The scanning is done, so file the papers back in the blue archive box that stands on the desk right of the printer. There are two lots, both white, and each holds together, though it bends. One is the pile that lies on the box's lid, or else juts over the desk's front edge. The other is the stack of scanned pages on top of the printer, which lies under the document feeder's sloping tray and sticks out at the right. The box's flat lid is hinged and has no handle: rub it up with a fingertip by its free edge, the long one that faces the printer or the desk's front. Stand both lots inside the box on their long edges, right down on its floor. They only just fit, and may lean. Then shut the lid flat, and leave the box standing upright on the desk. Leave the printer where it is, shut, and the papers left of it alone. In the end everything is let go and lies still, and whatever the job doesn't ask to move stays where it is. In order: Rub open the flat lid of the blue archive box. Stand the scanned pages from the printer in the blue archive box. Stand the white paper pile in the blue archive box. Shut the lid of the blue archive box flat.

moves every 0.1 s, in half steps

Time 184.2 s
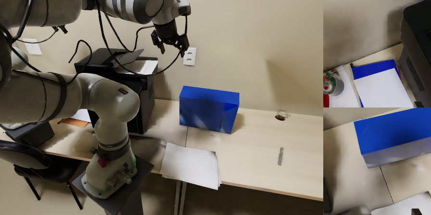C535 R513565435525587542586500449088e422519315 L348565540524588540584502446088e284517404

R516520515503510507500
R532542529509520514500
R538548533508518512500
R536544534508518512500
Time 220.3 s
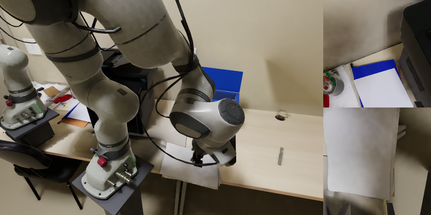C535 R533644368492591540480537409041e461496338 L348565540524588540584502446088e284517404

R502564504525502492500
R500564496522502491500
R498572496525502492500e543566388
R496578502530502492500e534590364
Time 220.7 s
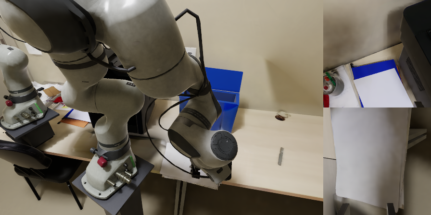C535 R533654368496586551481550415041e470501328 L348565540524588540584502446088e284517404

R496570500525500492500
R498568496523500493500
R499566498522500494500
R499564503522500494500
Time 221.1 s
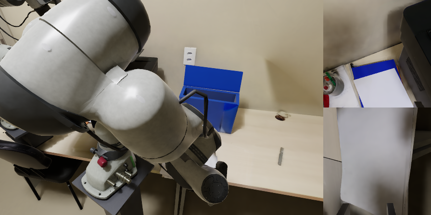C535 R532670368501574567483567427041e473522305 L348565540524588540584502446088e284517404

R496566502523502493500
R496566500523500493500
R495562503523500493500
R500566504523500493500
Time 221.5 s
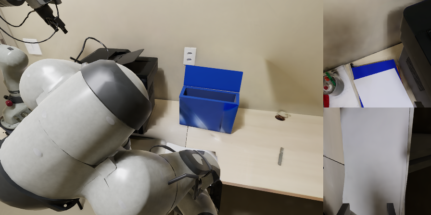C535 R532682368506562578486578439041e472543293 L348565540524588540584502446088e284517404

R499564507523500493500
R500560509522500496500
R500566513521500497500
R500564518522498496500
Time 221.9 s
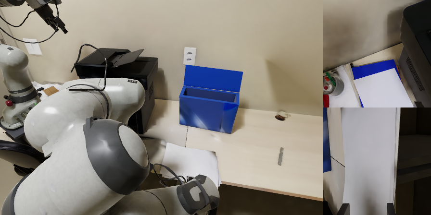C535 R532694369509549587489587452041e470562287 L348565540524588540584502446088e284517404

R501554515518498496500e491590491
R501554520514498497500
R502542523512498497500
R501536524511498499500
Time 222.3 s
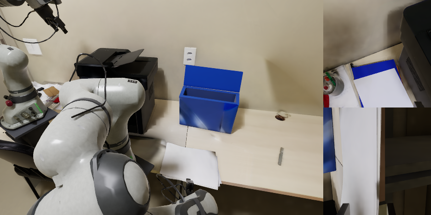C535 R533704373509539592492592462041e470577287 L348565540524588540584502446088e284517404

R502530528506500499500
R501514529
R501510530
R502508521
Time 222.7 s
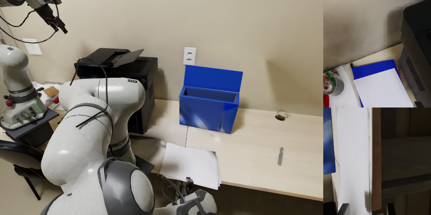C535 R534707377510538592492593463041e471583287 L348565540524588540584502446088e284517404

R502506517
R501506515
R501506520
R500508522
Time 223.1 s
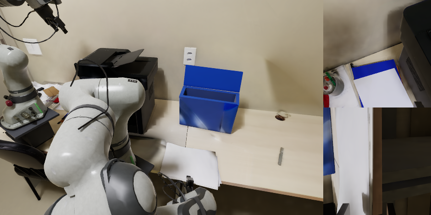C535 R534708380510537592492593463041e472584288 L348565540524588540584502446088e284517404

R501506520e521506506
R501506520e521504506
R498506514
R495504507
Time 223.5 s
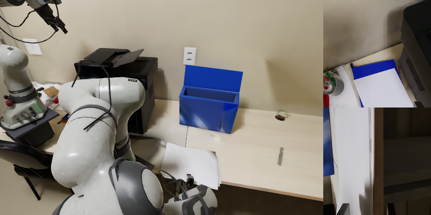C535 R535709383509538592492593463041e475585289 L348565540524588540584502446088e284517404

R496502500
R494500501
R495500504
R494500505
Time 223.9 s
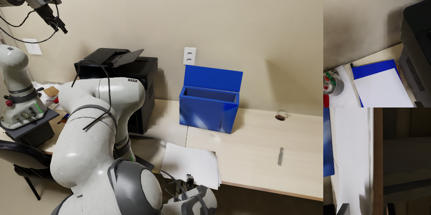C535 R535709382510538592492593463041e475585289 L348565540524588540584502446088e284517404

R495502504
hold
hold
hold
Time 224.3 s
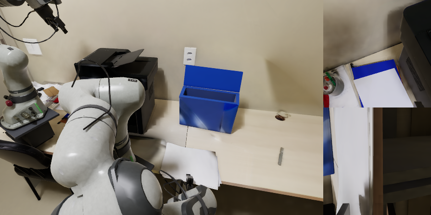C535 R534709383509537592492593463041e475585289 L348565540524588540584502446088e284517404

R500500500500500500460
R500498500500500500460
R500496500500500500462
R500494500500500500472
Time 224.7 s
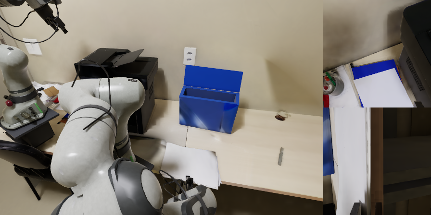C535 R534709383509537592492593463015e475584288 L348565540524588540584502446088e284517404

R500486500500500500482
R501480497500500500488
R501454502493500503488e509444496
R502432504487500504490e510416497
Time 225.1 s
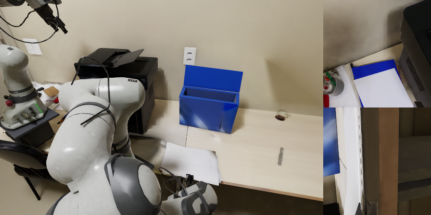C535 R534704384509537592492593463008e474581288 L348565540524588540584502446088e284517404

R503412510478500504491
R503410516476500505495
R504412531470502508495
R506416535464500508495
